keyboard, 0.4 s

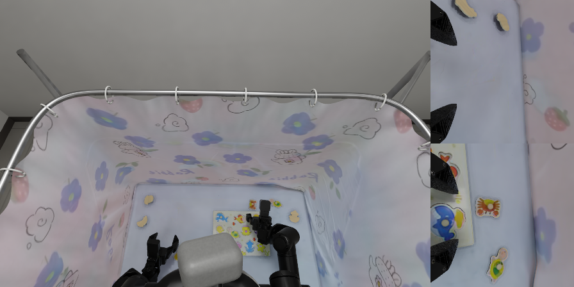R 222 1285 273, 5 88 47, 99 0 -11, 70. L -252 1256 177, 9 64 76, 99 0 -12, 88. Camera 1343, 0 87 49, 100 0 0

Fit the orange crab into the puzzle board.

R> a10 f6 w32 k3 q6 x1
